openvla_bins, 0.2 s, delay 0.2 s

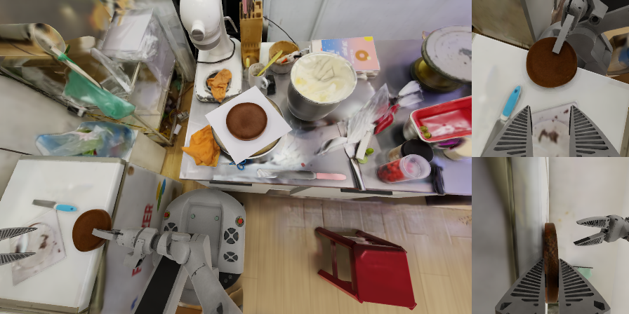R -541 295 675, -98 -12 13, -9 -28 -95, 23. L -713 295 588, 31 22 93, 27 91 -30, 72. Camera 731, -9 -29 -95

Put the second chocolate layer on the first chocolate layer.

128 125 118 128 128 128 52 128 128 128 128 128 128 152
